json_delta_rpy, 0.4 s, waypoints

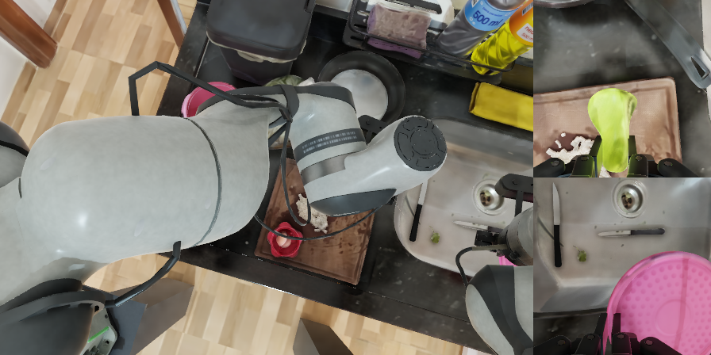R 372 -461 144, 0 -30 -95, 0 -95 30, 8. L 416 -172 83, -1 1 -100, -13 -99 -1, 25. Camera 251 -38 867, 18 5 -98, 27 -96 0

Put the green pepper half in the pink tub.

{"right": {"position": {"x": -0.1, "y": 0.1, "z": 0.0}, "grip": 0.00}, "left": {"position": {"x": 11.6, "y": 48.1, "z": 46.2}, "rotation": {"roll": -0.1, "pitch": -0.2, "yaw": -11.1}, "grip": 0.27}}
